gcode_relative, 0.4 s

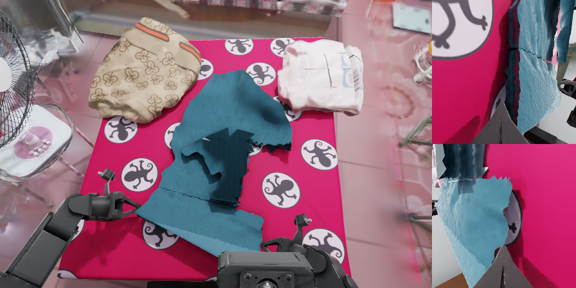R 192 -79 39, 33 68 -65, -11 -66 -74, 0. L 289 286 40, 17 -77 -62, -4 -63 77, 0. Camera 85 44 849, 46 2 -89, 3 -100 -1

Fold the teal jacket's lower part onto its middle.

T1 G91 G1 X-46.7 Y20.2 Z-10.4 A0.4 B0.4 C-2.1 S0.0
T2 G91 G1 X-24.9 Y12.8 Z-12.3 A-0.1 B0.3 C-1.8 S0.0
